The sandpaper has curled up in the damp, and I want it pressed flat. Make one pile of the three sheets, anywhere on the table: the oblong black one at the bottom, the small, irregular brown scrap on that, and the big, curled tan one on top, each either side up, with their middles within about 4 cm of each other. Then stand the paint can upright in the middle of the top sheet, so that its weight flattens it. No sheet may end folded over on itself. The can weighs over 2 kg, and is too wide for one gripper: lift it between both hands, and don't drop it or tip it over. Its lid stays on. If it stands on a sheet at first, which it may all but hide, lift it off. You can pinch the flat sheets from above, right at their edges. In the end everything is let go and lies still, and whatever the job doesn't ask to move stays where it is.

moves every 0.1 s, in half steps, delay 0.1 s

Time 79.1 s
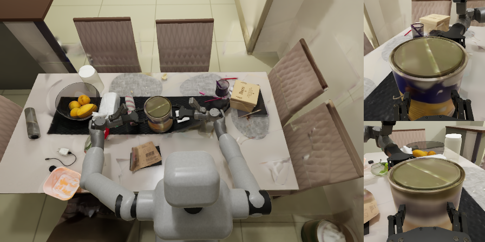C561 R477768412402508516516500599072e560744327 L439771409588525540542499409071e392735304

hold
hold
hold
R498502502 L506500503502498498500
R494506503 L511498505
R495504505 L512496503
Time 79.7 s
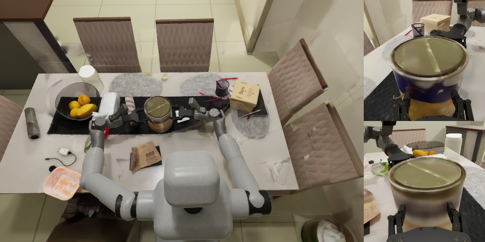C561 R477769412401508515515501599072e559744327 L440771409588524541542499409071e392735304

R494500501 L510494503
R492498499e510498501 L510496503
R488494497e510496503 L514494502502502498500
R487494492 L516492500e495488505
R487494492 L514492500e493488505
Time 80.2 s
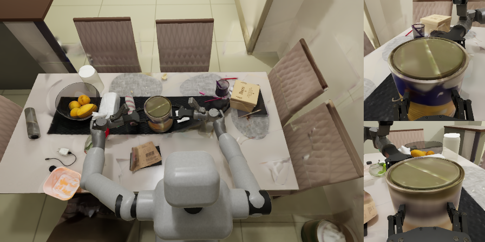C561 R476769413402508517517501599072e560743328 L441771410588524541543499410073e392735304

R489494493 L512492499
R489494493 L512492499
R489494491 L512492499
R489494491 L512492499
R489494493 L512492501
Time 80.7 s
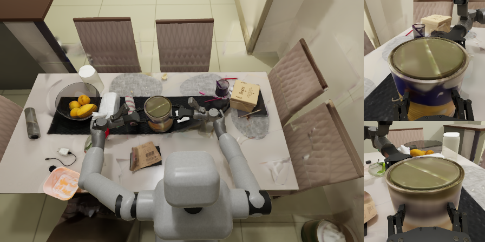C561 R476769414402508517517501598073e560743328 L441771410588524541543498410073e391734304

R489494493 L512492501
R489494493 L512492499
R489494493 L512492499
R489494493 L512492499
R489494493 L512492499
R489494493 L512492501
R489494493 L512492499
R485492492504496502493 L516488500504504499493
R483488492504494502493 L520486500506504499493
R479484489502494502494 L524484499506506497493
R475480487504494502500 L528480499506506497495
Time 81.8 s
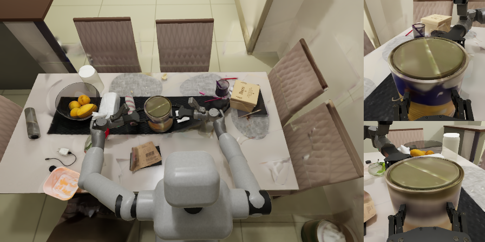C561 R476769414402508517517501599070e560743328 L441771410588524541543499410071e391733304

R470476484505492505500 L534476500507508495495
R464470483505492505500 L540472499507508493495
R460464481505490507506e497490508 L546466500509510493505e502492512
R454456478507490507500e499488510 L553462498509512491500e502490512
R457456475509488505500 L555458495509512493500
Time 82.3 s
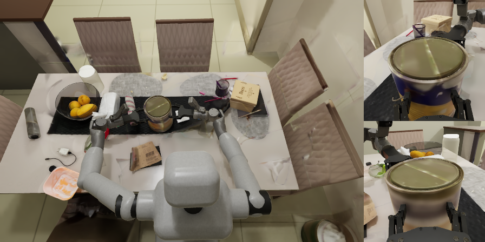C561 R476768414402507517517501598070e561742328 L440771410588524542543499410071e391732304

R456450468507488505500 L558450491509512493500
R459448459507490507500 L563448482509512491500
R464452449507490507500 L566450472509514489500
R500500500500500500500 L500500500500500500500
R500500500500500500500 L500500500500500500500
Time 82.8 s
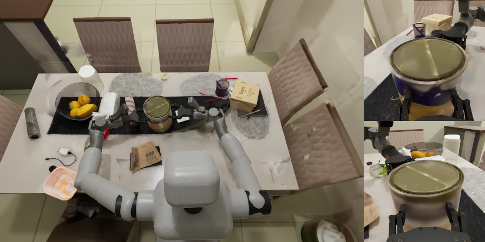C561 R477766413402508518518501598068e564743327 L441770408588525541543499410068e389731303

R476494499 L492506513
R484498502 L505494507502500498514
R492498503e491494505 L503496506e503502506
R496498500 L506496503502502500496
R496498500 L504496502502502500495
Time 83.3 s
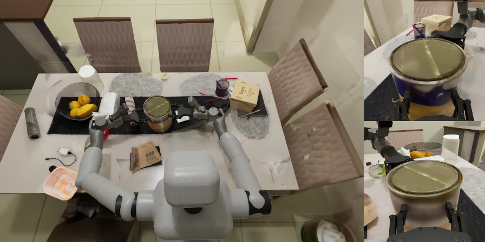C561 R476766414402508517517501598067e563742328 L440770409587525542544498410070e390731304

R496498500 L506494503
R496498498 L506494503
R496498498 L506494503
R502502498500498500514 L502494502504502499505
R506506499500498500506 L498494502504502499505
R506506499 L496496501
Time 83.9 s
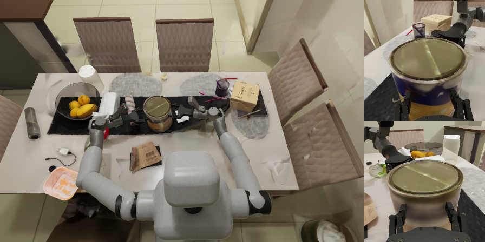C561 R476767414402508516516501599069e562742329 L439771409588525541543499410070e390731304

R508510503 L496496503
R508514503 L495496507
R507512505 L495496505
R505504505 L498498504
R505502505 L498498502
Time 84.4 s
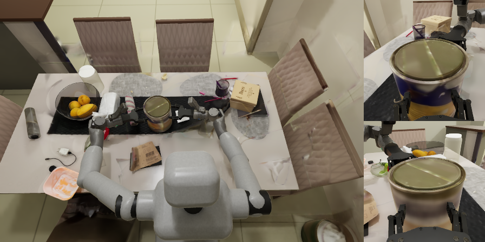C561 R476768413401508515515501599071e561742329 L439770410588524541542499409071e391732305

R505502505
R507502505
R507502505
R505502505
R504502502
hold
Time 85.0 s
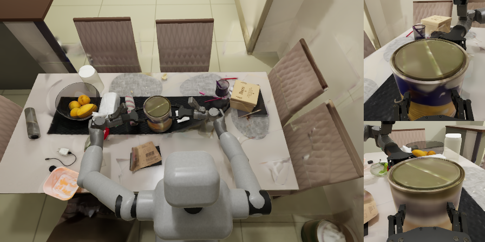C561 R476768413402508516516501599071e561742329 L439770410588524541542500409071e391732305

Re475510491
hold
R498488504497502506500
hold
hold
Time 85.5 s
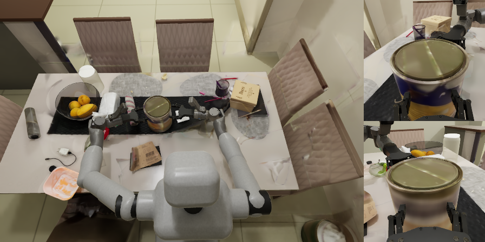C561 R477768414402508516516501599071e559743328 L439770410588524541542500409072e391732305

hold
hold
hold
hold
hold
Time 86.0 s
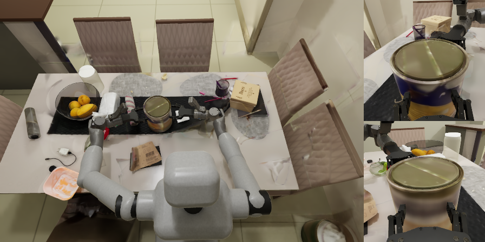C561 R477768414402509516516501599071e559743328 L439770410588524541542500409072e391732305

hold
R494502499 L504502499
R488502501 L508502499500500502500
R488500501 L510502499
R488498499 L514502500
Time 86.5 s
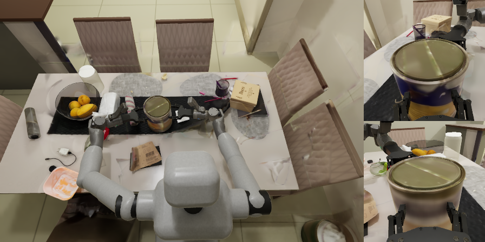C561 R476769414402509516516501599071e558743328 L439770410588524541543501410072e391731305

R486496496502498502500 L516500498498504498500
R485492492 L518498498
R481490488502496502493e507494505 L521498496500504498493
R480490485502494502493e507494505 L525496495500504498493e497492506
R476490479506492499494 L528494489502506498494e496490501
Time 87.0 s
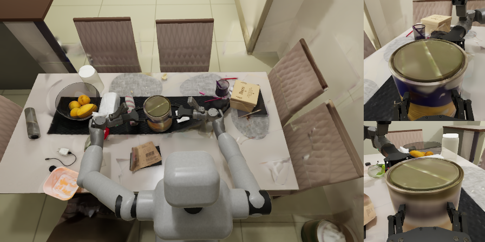C561 R475769414402507518518502598071e559743328 L439770410588524541542500409071e391731305

R473486474508492501500 L532492486504508499500
R473480471512492503500 L534488484508508497500
R472476466513492506500 L537484480512508498500
R470470462517492508506 L541480477515508496506
R469464460519490508500e517510490 L546474473517510496500
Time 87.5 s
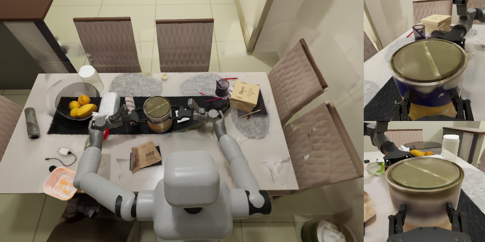C561 R476769412402507518518497598069e562745326 L440769409587524542542506410070e388730303

R467458456521490509500e519508490 L550472472519510496500
R464456451525490509500 L552468470523512497500
R500500500500500500500 L500500500500500500500
R500500500500500500500 L500500500500500500500
R503500510 L511496505
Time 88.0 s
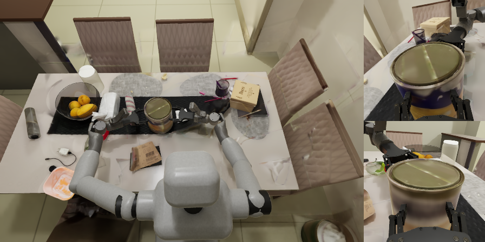C561 R477768410402504520519491598067e566747324 L440767406587521544542514410068e386729299

R500502504 L512500499
R498504504500500500514e495496505 L510504499e503504504
L508504497
R498500498500500500496 L508502497
R500500500500500500495 L508502497498502500514
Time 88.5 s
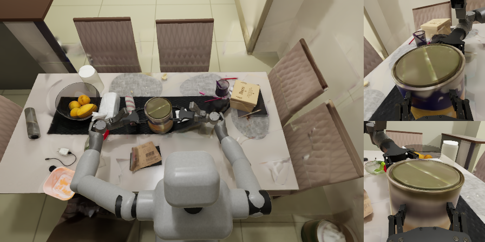C561 R477768411402504519519489598070e565746325 L441766407587520544542516410066e387729300

L509504495
L508502497500502500496
L506502499500500500495
L504502499
L507502495
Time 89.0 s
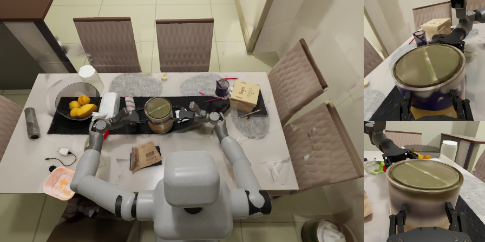C561 R477768411402504520519489598067e565746325 L441766407587520544542516411067e387729300

L507502495
R504504499494498497505 L503512494492502497505
R508508499490498497505 L499518494486502496505
R510510499490498497500 L497524496484502498500
R508508501494500499500 L496520498488500501500
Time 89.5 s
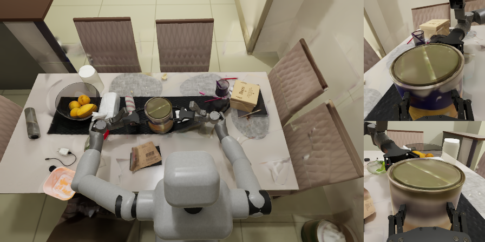C561 R478769411402505518517493598071e565746325 L441768407588521542541511409072e387730300

R507506505494500499500 L496512501490498499500
R505506505492500499500 L496512501488498499500
R503506506490500499500 L498516504488498499500
R503506504490500499500e502486512 L498516504488498499500
R503504504e507488511 L496510501492500499500
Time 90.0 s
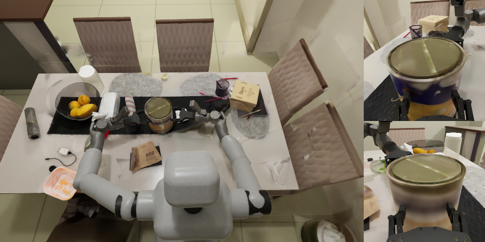C561 R478771411402507516516499599071e564745326 L442772407588523541541502409072e388730302

R507506505 L496504501
R505502505 L496502501
R505500505 L496502501
R505500505 L496500500
R506500503 Le496490501
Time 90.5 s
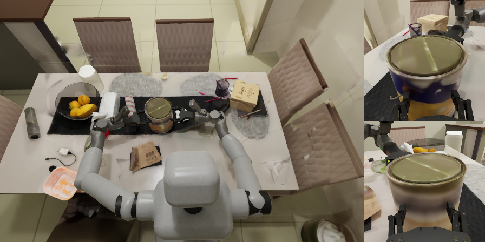C561 R478771411402508516516501599071e565743327 L442773407589524540541500409072e389731303

hold
hold
hold
hold
hold
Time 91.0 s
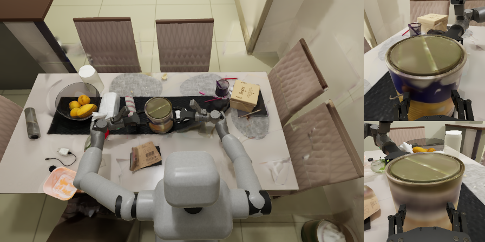C561 R479771411402509516516501599071e565743327 L441773407589524540541499409072e389730303

hold
hold
hold
hold
R494498501 L501500506500498500500
R488496501 L503498508
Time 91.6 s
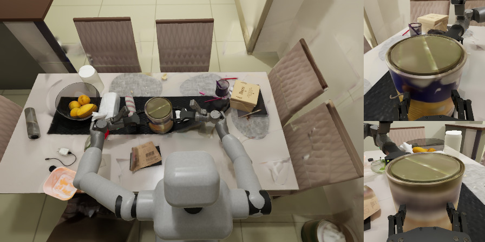C561 R479771411402508516516501599071e565743327 L441773407588524540542499409072e389730303

R488496501 L503498506
R488496499 L508500503
R488496497500498500500 L510502501
R487496494502496500500 L512500499
R485494492 L516498498500502498500
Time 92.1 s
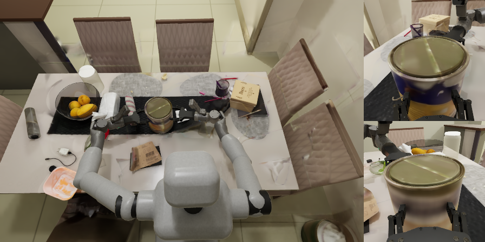C561 R477771412402508517517501599071e565743327 L442772408588524541542500409073e389730304

R485494492 L514498498
R485494492e499492506 L512500499
R485494492 L512500499
R487496490 L512500498
R487494490 L512500498
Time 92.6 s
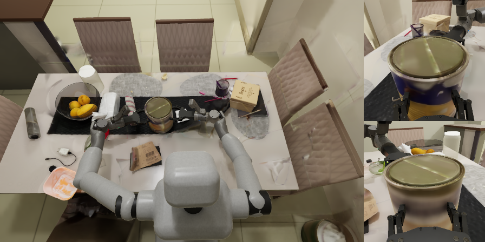C561 R477771412402508517517501598072e565742328 L442772408588524541542500409073e389729304

R487494490 L512500498
R487494490 L512500498
R487494490 L512500498
R487494490 L512500498
R487494490 L512500498
R487494490 L512500498
R487494490 L512500498
R487494490 L512500498
R481488490502494502494 L518492498500502498493
R475480487503492504494 L526486499500504496493
R468474484503492504494 L531484498503506494494
R460468481505492505495 L537480496503508494495
R456462478505490507500 L543474497505510493495
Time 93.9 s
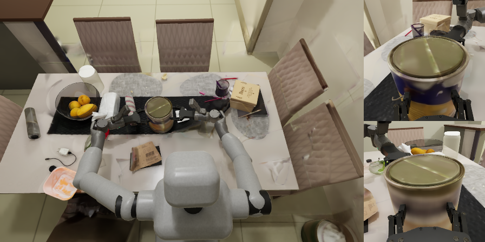C561 R477771412402508517517501598071e565742329 L442772408588524542543500410071e389729303

R453456476507488509500 L549470496505510491495
R449450474507488509506 L551464496505510491505
R447444473507488509500 L553458494507512491500
R448436467507488509500 L552450490507512491500
R448434463507486509500e510496503 L550444486507512493500e492484501
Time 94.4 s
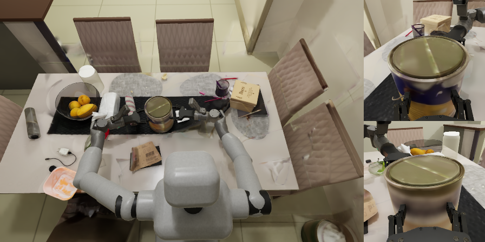C561 R477769413402509518518501598070e566742328 L441771409588524542543500410071e388729303

R447434457507486509500e512496501 L549444480505512493500e487482494
R446440451507486507500 L548450474505512493500
R444444445507486507500 L546454469505512491500
R445448441507486507500 L545458465505512491500
R443450441507486509500 L543460465505512493500
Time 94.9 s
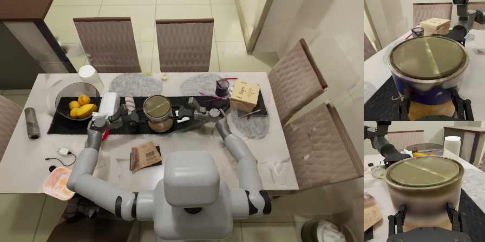C561 R476763410402508517518501598071e572743326 L441765406588523542543501410071e384725299

R443450439505486509500 L543460463505512493500
R443452439505486507500 L543460463505510493500
R443450437505486509500 L543460463505510491500
R443452437505486509500 L541462465505512491500
R441454436505486509500 L541462465505512491500
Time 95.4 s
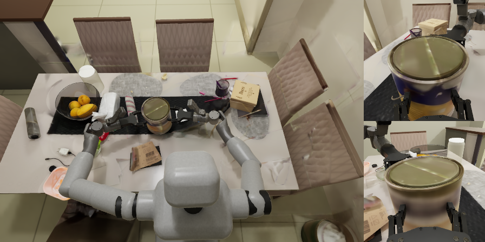C561 R475761404402508517517501599071e577745323 L439763400587524543544500410071e381721293

R441452436507486509500 L539460464505512493500
R444452435505486509500 L539462462507510493500
R444456435505484509500 L539464462507510491500
R444456435505486509500 L539466462507512491500
R444458433505486509500 L537468462507512491500
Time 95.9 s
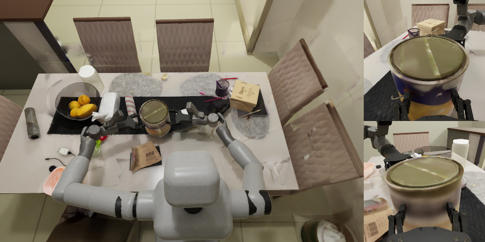C561 R473758398402507516516501599071e580747319 L437761393587524543545500410071e377717287

R444462431505486509500 L537470462505510491500
R444464431505486507500 L537472462505510493500
R444466431505486507500 L537472462507510493500
R444466431505486509500 L537472462507510491500
R444468431503486508500 L535474462505510491500
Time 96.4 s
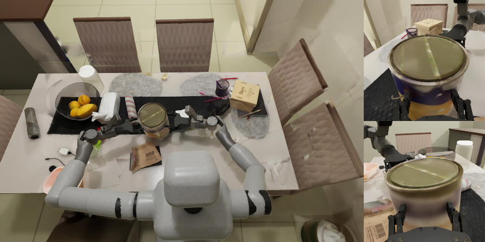C561 R471758392402507516516500599071e582749316 L435760387587524544545500411071e376713283

R444468431503486508500 L535474462505510493500
R446466431505486509500 L535474464507510493500
R446466429505486507500 L537474464507510491500
R446466429503486506500 L535474462505510491500
R446466429503486508500 L535474462505510491500
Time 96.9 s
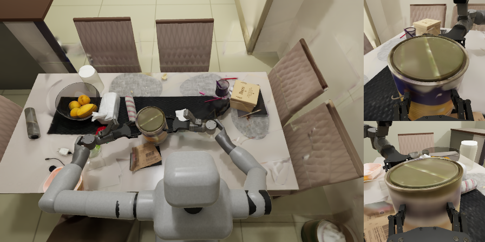C561 R469758386401507515515500599071e584750313 L433761381586524544546500411071e374708278

R446468429503486508500 L535474464507510493500
R448468429503486508500 L535476464507510493500
R448466429503486508500 L535474464505510491500
R448466429503486508500 L533474464505510491500
R449466427505486509500 L533476462505510493500
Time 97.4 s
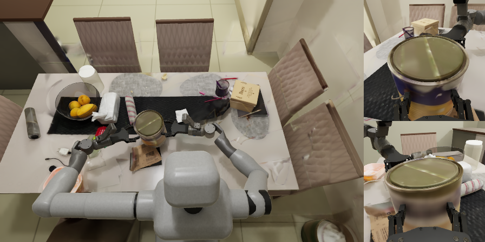C561 R467758380401507515515501599071e585752310 L431761375586524545546500411071e373703274

R449466427505486509500 L533476462505510493500
R451468427503486508500 L535476464505510493500
R451466427503486508500 L535476464507510491500
R451466427503486508500 L533476464507510491500
R451466427503486508500 L533478464505510493500
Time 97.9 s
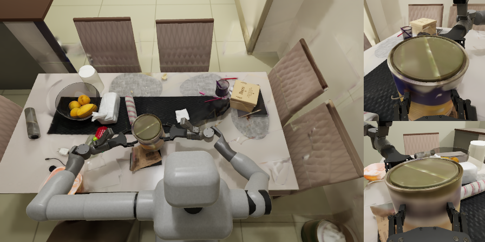C561 R465758374401507514514500599071e587753307 L429760368586524545546500411071e373697271

R451466427503486508500 L533478464505510493500
R451466427503486508500 L533478464505510493500
R451466427503486508500 L533478464505510493500
R453466426503486508500 L533478464507510493500
R453466426503486510500 L533478464507510491500
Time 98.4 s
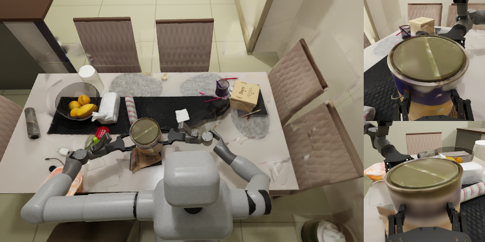C561 R463758367401507513513500599071e588754305 L427761362586524545547500412071e373692269

R453466428501488510500 L533478464505510491500
R453466428501488508500 L531478463505510493500
R453466428503486508500 L530480465505510493500
R452468430503486508500 L530482465505510493500
R455470428503488510500 L530484465505510493500
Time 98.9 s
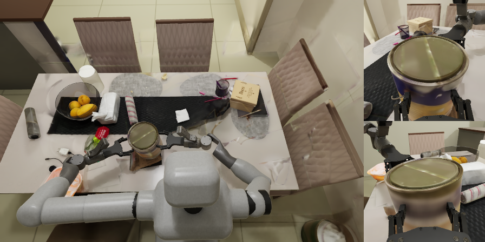C561 R461758361401508513513500599071e588755302 L425761355586524546547500412071e374688267

R455470428503488510500e480516485 L530486465505510493500
R456474430503488510500 L532492468505508493500
R456476434501488510500 L534494472507508491500
R457476440503488510500 L533496478507508491500
R457478442503488510500 L533502480505510493500
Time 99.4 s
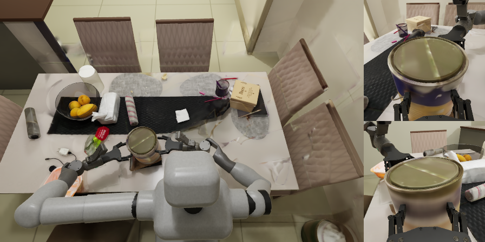C561 R459761356401508512512500599071e589756299 L424763350585524546548500412071e374686267

R458484446502488512500 L536506486505510493500
R458488450502488512500 L536508488505510493500
R500500500500500500500 L500500500500500500500
R500500500500500500500 L500500500500500500500
R504504499 L506500499
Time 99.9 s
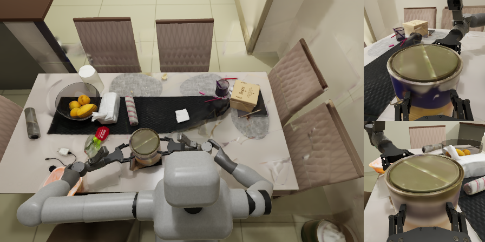C561 R462765356401510513514501599068e591756297 L426764349587520545546501411067e374688268

R506506499 L510500499
hold
R499500496
R502500496500498500514 L497500496500502500514
R509500495500498500505 L493500493500502500506
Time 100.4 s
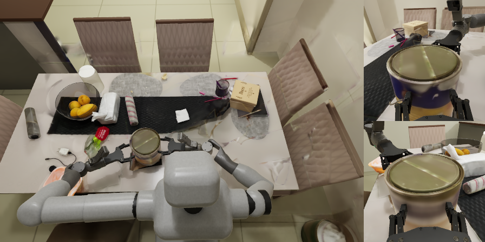C561 R463765356402511513514501599068e591755297 L427764348587519545545501411067e374688268

R512500498 L489504493
R514500500 L485506494
R510500503 L486506496
R510500503 L488506497
R510500501 L489506495
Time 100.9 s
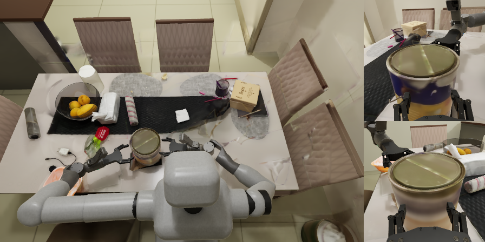C561 R465766355401511512512501599071e593755296 L425765347588519544544501410071e374688268

R508500503 L492506497
R504498502 L494504497
R502498502 L496504500
R502498502 L496504500
R501500504 L496502500
R503500504 L496502498
R501500504
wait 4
R497504506499500492500 L499510512495496507500
R493506507498498484500 L497518522490494513500
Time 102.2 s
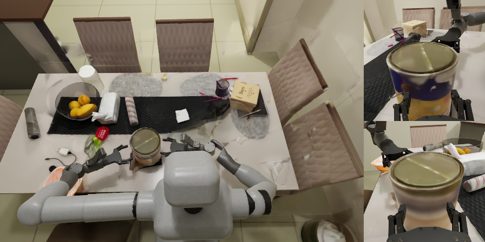C561 R466766355402512513513501599071e594754297 L424766347587520544545501411071e374688268

R491502507500498484500 L499514524490494513500
R490498501501498478500 L502504516490498519500
R490498499498498469500 L507498511487500527500
R488490499498498469500 L509492509486500529500
R488490499499498474500 L511490507487500527500
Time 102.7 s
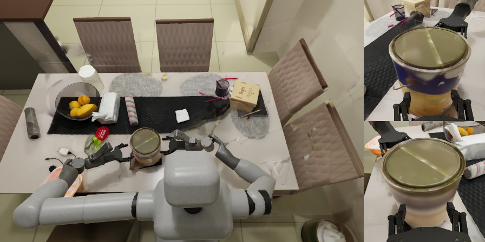C561 R465767357407536511513501599071e592752304 L424769350580543543548499412071e375683266

R486492496500498484500 L511492507492500515500
R486494498501498492500 L511492507497500508500
R489498495 L509498505
R491496493 L509496505502500500500
R491496491 L510496503
